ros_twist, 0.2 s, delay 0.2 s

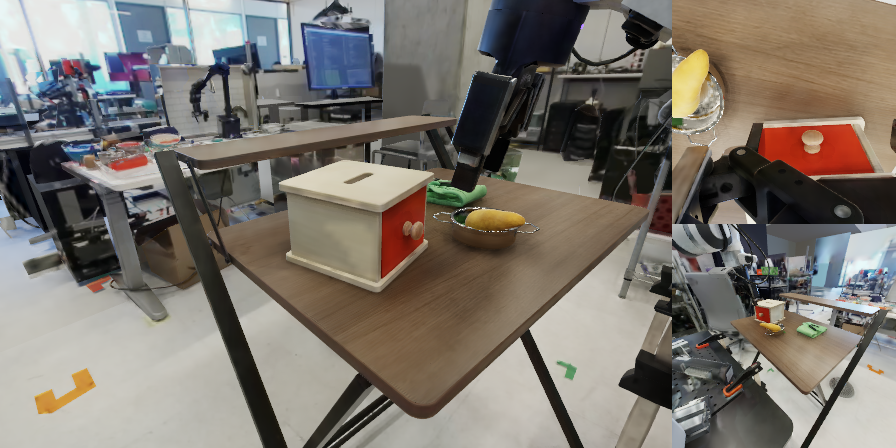R 525 195 129, 21 3 -98, -17 99 0, 88. Camera 354 550 235, 69 -62 -38, -68 -73 -3

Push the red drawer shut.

twist: {linear: {x: 0.003, y: 0.000, z: -0.001}, angular: {x: 0.00, y: 0.00, z: 0.00}}
gripper: {position: 0.089}
